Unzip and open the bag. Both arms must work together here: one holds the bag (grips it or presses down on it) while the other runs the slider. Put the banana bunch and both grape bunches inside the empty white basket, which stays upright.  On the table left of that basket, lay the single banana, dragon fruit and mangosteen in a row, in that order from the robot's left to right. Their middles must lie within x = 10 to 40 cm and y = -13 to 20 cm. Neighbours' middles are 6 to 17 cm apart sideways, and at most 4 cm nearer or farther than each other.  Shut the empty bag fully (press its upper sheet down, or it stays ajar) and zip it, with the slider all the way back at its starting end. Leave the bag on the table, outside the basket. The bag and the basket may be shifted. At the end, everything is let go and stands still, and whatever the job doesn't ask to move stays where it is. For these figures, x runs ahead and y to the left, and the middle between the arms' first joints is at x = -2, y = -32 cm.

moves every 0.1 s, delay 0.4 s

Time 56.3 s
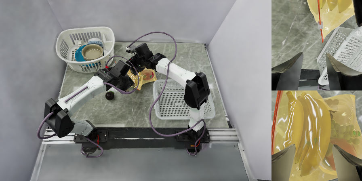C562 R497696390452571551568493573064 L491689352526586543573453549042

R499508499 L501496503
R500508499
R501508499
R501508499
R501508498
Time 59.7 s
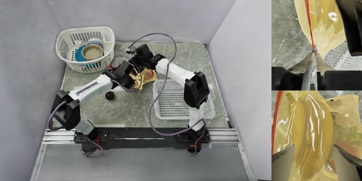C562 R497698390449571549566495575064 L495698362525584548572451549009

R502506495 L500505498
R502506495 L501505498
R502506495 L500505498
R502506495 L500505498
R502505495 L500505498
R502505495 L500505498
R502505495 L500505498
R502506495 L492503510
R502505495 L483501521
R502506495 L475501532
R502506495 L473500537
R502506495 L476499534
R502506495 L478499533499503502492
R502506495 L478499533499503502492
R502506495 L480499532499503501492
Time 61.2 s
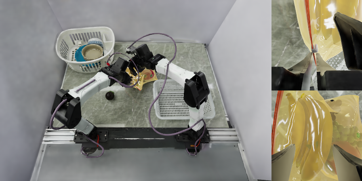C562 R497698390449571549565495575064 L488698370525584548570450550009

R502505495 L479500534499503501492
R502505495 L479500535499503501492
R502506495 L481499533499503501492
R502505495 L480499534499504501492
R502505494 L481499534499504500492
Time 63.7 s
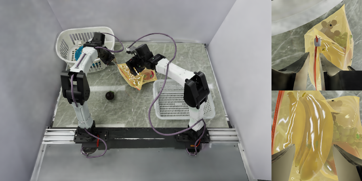C562 R497698390449571549566495575065 L463693402525586545573453550019

R517448491503500502500 L522494465502495498540
R526446490506501503500 L526489467505495498540
R531449488508501504500 L524486475507494498529
R538445487509501505500 L527489480507493498500
R539442489511500506500 L530494483506493498500
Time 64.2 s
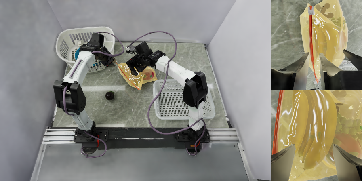C562 R499695386453578542565499576065 L468685389528584548572449547030

R539445490512499506500 L534497483506493498500
R529452494512499505500 L524498488505493498500
R530455492512499505500 L509496495505492498500
R532455491512498505500 L497494502505492499500
R537456488511498504500 L491494504504492499500
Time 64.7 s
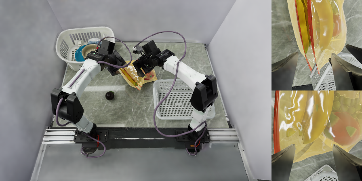C562 R511690379454579540566502575065 L482683379529581551572446544059

R541452488512499504500 L492495502504494499500
R540451487513498504500 L493495501503495499500
R538457485512498504500 L493495501504495499500
R529462490511498503500 L494495501503496499500
R524466492511497503500 L496497502502497500500
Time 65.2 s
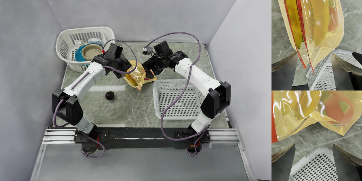C562 R523686374453579539567503574065 L487683377529580552571446545059

R520469494511497502500 L498499502
R520470494511497502500 L499502502
R519469494511498502500 L500502501
R516468496512498502500 L500502501
R514470497511498502500 L500502500
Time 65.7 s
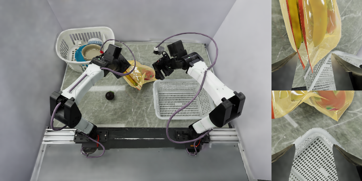C562 R535680368452578540567503574065 L485681377527578556568443546059

R513472497511498502500 L500502500
R512472498511499502500 L501502500
R512472498512499502500 L501502500
R511471498512499502500 L501502500
R509473500512498502500 L501502500
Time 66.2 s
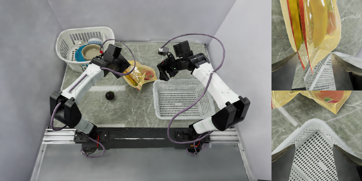C562 R540678366451578540566503575065 L485681377527578557568443546059

R507474501511498502500 L501502500
R505475502511498502500 L501502500
R504475503511499502500
R504475503512499502500
R504475504512499502500
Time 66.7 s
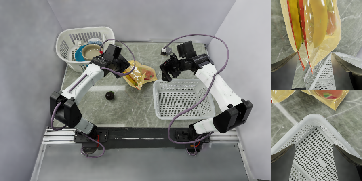C562 R542677364451578540566503575065 L485681377527578557568443546059

R503476504511499502500
R502482505509500501500
R500489506506500501500
R499494507503501500500
R499496506
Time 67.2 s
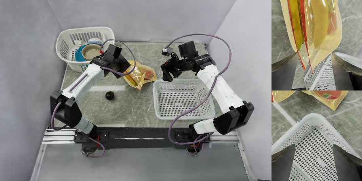C562 R543673363450575543565500576065 L485682377526579556568444547059

R499497505
R499497504
R499498504
R499500502
R499502501
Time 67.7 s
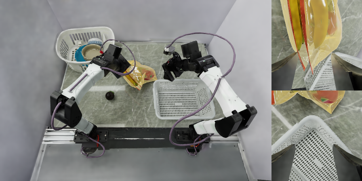C562 R543671364449573546565497576065 L485682377526579556568444547059

R499503500
R499502500
hold
hold
hold
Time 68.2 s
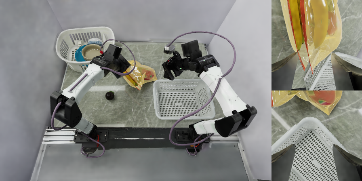C562 R543670365450573547566496575065 L485682377526579556568444547059

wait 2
L501509511
L502519522
L502522526
L505523526
L509519521504501499500
L509510515505502498500
L506507509504502499500
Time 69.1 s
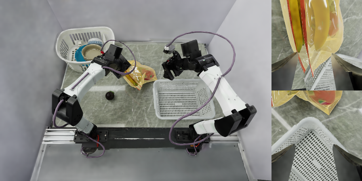C562 R543670365450573547566497575065 L485687380526580554569446548059

L509498509503501498500
L515489512502501498500
L522479518504501495500
L527468522506501492500
L522473515505500493500
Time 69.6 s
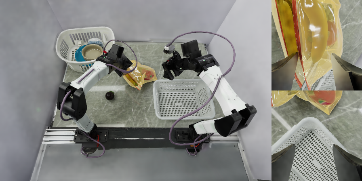C562 R543670365450573547566497575065 L488690386527578556568443547059

L523475515505500492500
L526476517504500491500
L528476519505500490500
L532474522506500488500
L533473523508500487500
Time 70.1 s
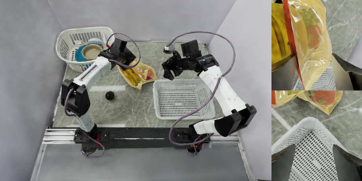C562 R543670365450573547566497575065 L494681393532573561564436543059

L536470527509500485500
L529475522508500488500
L531477523508500488500
L533479525509500487500
L539477530510500485500
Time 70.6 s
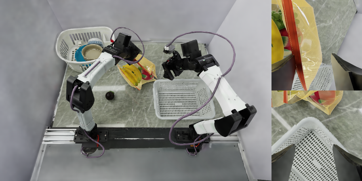C562 R543671365450573547566497575065 L505674401540566564557427539059

L532481524509500487500
L533483525509500487500
L534484526510500486500
L539482531512500485500
L542486532512500484500
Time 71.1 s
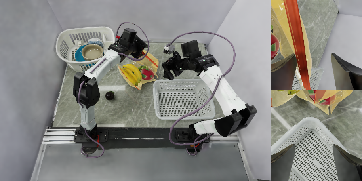C562 R543671365450573547566497575065 L516671410547556569547419534059

L543488532512500484500
L541487531512500484500
L528484522510500487500
L517481512508500490500
L499474493509503496500
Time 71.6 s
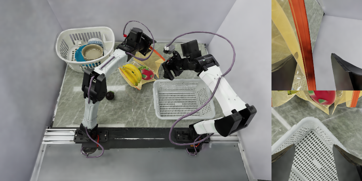C562 R543671365450573547566497575065 L528672420553544572537411528059

L488467479511507500500
L480466468512510503500
L472458461514513505527
L468448462517514505527
L465451466518514505519
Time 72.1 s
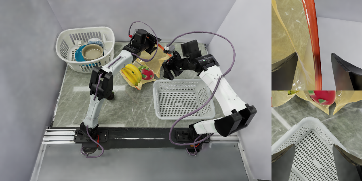C562 R543671365450573547566497575065 L534675423556539573532408524059

R486503504 L463464468516514507500
R472506508499502499500 L463477468515514508500
R460509513499504499500 L463486467513515509500
R468509514500505499500 L473488475511512507500
R470509518501507499500 L473486475511512506500
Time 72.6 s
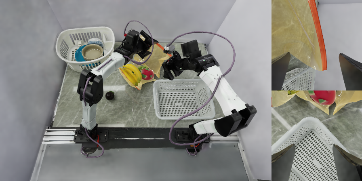C562 R543671365450573547566497575065 L523666410563537568542410510087

R470507521502508499500 L471488472511513507500
R462506525502508499500 L464493465510514509500
R457511527501508499488 L459491464511514510500
R460514529501509498488 L458490463512515510500
R464515530501509498491 L460492462511516511500
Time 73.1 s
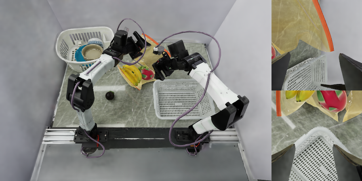C562 R531674367452576544566499575065 L513665404568537563550413497087

R466516532502509498500 L461497461510516511500
R466517533502509499500 L462501461509517511500
R467518534502509499500 L463504459508517512500
R477513526502507499500 L475503467506514509500
R478513526502506499500 L475503467506514508500
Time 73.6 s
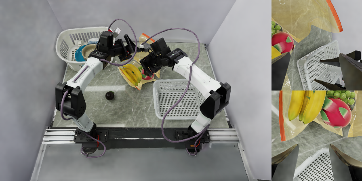C562 R515680376457579544570499571053 L496661394572538557558421479087

R476513526501506499500 L473504465506514508500
R472514530502507499500 L468505462506515509500
R477515523501506498500 L475504465505513507500
R490515510499504497500 L480503467505513506500
R499510502499503497500 L484504471504512505500
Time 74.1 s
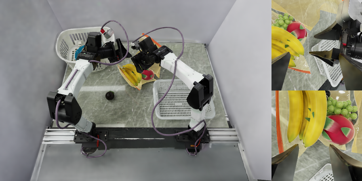C562 R504686385460579546574498567053 L484661386575542551563431466087

R503503501500503498500 L484504473503511505500
R503501501501502498500 L485501476503509504500
R503501501501502498500 L488498478504508503500
R502501501501502498500 L491494480504508502500
R502501501 L493492482505507501500
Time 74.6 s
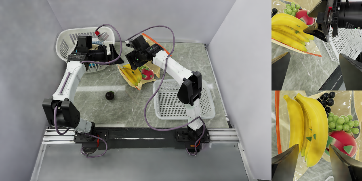C562 R498690391462580547576499564053 L474663378576547545565438456087

L494491483505507501500
L494490485505506500500
L494488485505506500500
L496488487505505499500
L499488489504504499500
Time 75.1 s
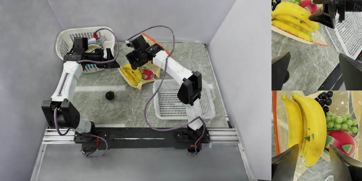C562 R499690391464580548578497563053 L470665374576550541565441452087

L501488490504503498500
L501488491503503498500
L501488492504503498500
L501488492504503498500
L501489494503502498500
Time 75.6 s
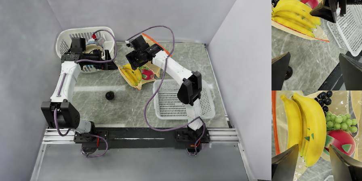C562 R499690391464580549578497563053 L468665373576551540565443449087

L501492496
L501497498
hold
L500503501
L500503501
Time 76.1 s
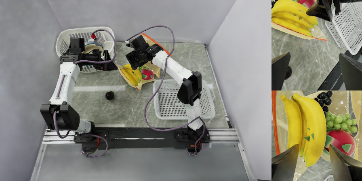C562 R499690391464580549578497563053 L468662371578548540563444446087

L500503501
L500503501
L500503501
L500503501
L500503501
L500503501
L500503501
L500502501
L500502501
L500503501
L500502501
L500502501
L500502501
R501515502500503500500 L499502501501502503500
R502530505500505500500 L499502500503505505500
R503540506500507500500 L499502500504506507500
R505545506500507500500 L499499500507508509500
R503539509503506501500 L499496499509510511500
R501534510504505502500 L500496498510512512500
R501531509504504502500 L500498498510513512500
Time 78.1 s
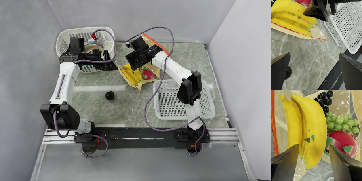C562 R499696391466581547579497561053 L468663371578550538562445445087

R501520509504503502460 L499500497510513513500
R501513508504502501460 L499501496510513513500
R502509505502502500460 L499500496510514513500
R502509502501501500468 L499499496510514513500
R503509502501501500469 L498499497509514513500
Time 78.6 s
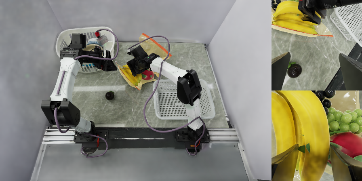C562 R500709392467581549581498558041 L468662371576555534561458433087

R503509502501501500469 L499500496509514513500
R503493501 L498501496509513513500
R503477500 L498501495509513513500
R503477500 L498499496507510510500
R503463499 L498499497506510510500
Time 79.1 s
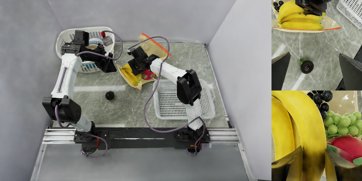C562 R499709392467580551581497558032 L469662371573562529554474420087

R502455499 L498499497506509509500
R502451499 L499499497506509509500
R501452500 L499499497505508508500
R503460498 L499498497505507507500
R505472495 L499498498504506506500
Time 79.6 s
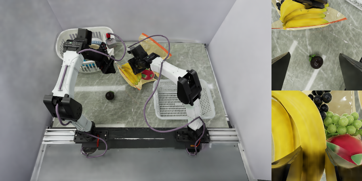C562 R500704392468580550582497558032 L468663371569567526547486413087

R506481494497500497490 L499498497503505505500
R506485493497500497490 L500497498503505504500
R505485494497500498490 L500497498503504503500
R505484495 L500497498502504503500
R504483497 L500497498502504503500
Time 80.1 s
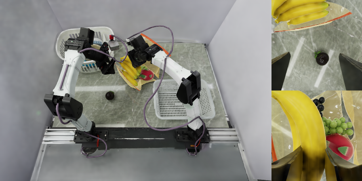C562 R498689394466578553582497557032 L468663371566571525542493409087

R504483496 L501497497502504503500
R503484496 L501498497502503503500
R503487496 L500499498
R503489496
R503492496
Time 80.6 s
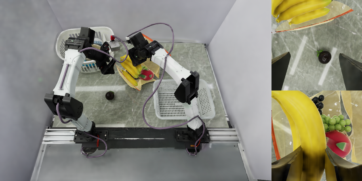C562 R499686394467579551582497557032 L468663371565572524538497408087

R503492497
R502492498
R502491498
R501492498
R501494499
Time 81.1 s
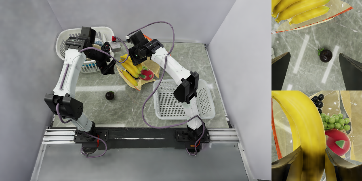C562 R499685393468580550582496557032 L468662370564573524537498407087

R501495499
R500496499
R500498500
hold
hold
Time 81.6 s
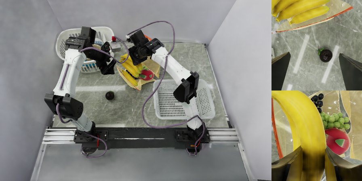C562 R499683393468580550582497557031 L468662370564573524537498407087

hold
R510497489500503502490
R520496478500506504490
R529494468499508506490
R523482476503507508490
R519472482506508511490
R520477482506509512490
R528489475502510510490
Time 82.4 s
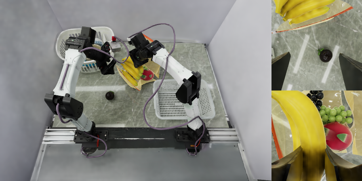C562 R505688386472584546583498555031 L468662370564573524537498407087

R523494480501508507490
R524491483502508508490
R525492482502508509490
R534497476500509508490
R526496482500507507490
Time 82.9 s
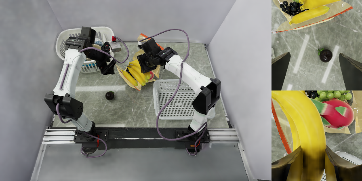C562 R513682376469581550588504548031 L468662370564573524537498407087

R526494484501508507490
R528498484501508508490
R537506479499509507490
R530504484499507506490
R528500486500507507490
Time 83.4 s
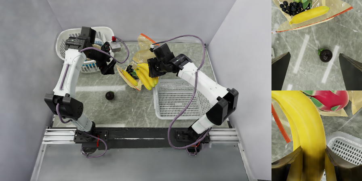C562 R524678368467578554591512539031 L468662370564573524537498407087

R529503485500506507490
R538510480498507506490
R530508484498506505490
R529505484499506505490
R530508482497505505490
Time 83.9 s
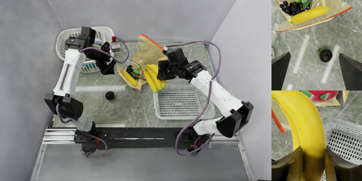C562 R536678361467576556594519529031 L468662370564573524537498407087

R539515477495506505490
R531513481496505504490
R529512479496503504490 L510501504
R529513478495502504490 L520502508
R536516475494503505490 L528503512
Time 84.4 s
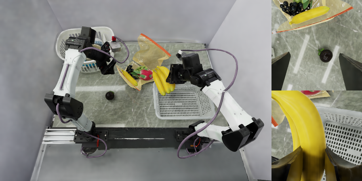C562 R551677356468573560595527518031 L468662370564573524537499407087

R528516478495502503490 L522504512
R525518476495500504490 L522505515499497500500
R525521476495500505490 L523504516499496500500
R530524476494501506490 L527503517500496501500
R528532478495500505490 L535504519500497501500
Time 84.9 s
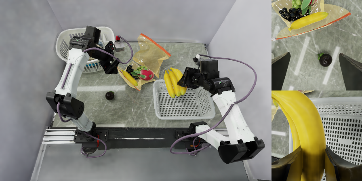C562 R566676350471571564594534505031 L476663371565573523534499406087

R519539481496495504490 L537506521500496501500
R509538485496492503490 L529505519500496501500
R505542489497491503490 L525509518500495501500
R504543494499491502490 L523511517500495501500
R504545496500493502490 L522511516501496500500
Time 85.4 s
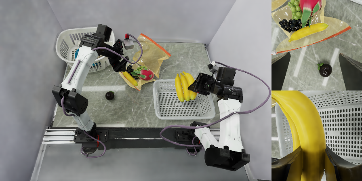C562 R579682344474571565592538495031 L487664376565573523535498406087

R506547499501494501490 L526515516501497500500
R507546503503494501490 L527518517501497500500
R506540504504495501490 L523517516501497500500
R503537504503495501490 L525525516501497501500
R499533504504495500490 L525530517501497501500
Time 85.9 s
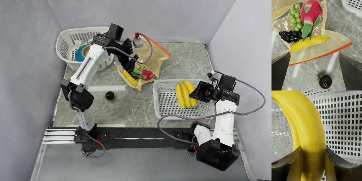C562 R582697340470574560591540495031 L497668381564573524537497407087

R497524503504495501490 L519525513501497501500
R496518501502496501522 L518535512
R496510501502496501522 L517541512499497501500
R496508500501496502521 L514537510
R495509497500496502500 L517542510
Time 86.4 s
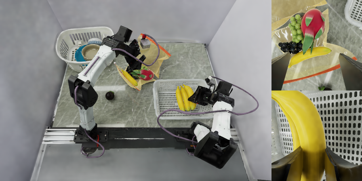C562 R585709340470574561592540497031 L506674385565572525538499407087

R494510496499497503500 L519542511
R495509496499497502500 L516536510
R499502491499498502510 L516536510
R503494490500499501510 L514534509
R505489487500500501507 L513532508
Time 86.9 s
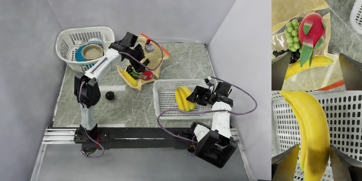C562 R585710342469572562592539500052 L512685388564572525539498408087

R503487487 L511531506
R500486491 L507524503
R501483493 L503517502
R501482494 L501513501
R503481493 L500512500
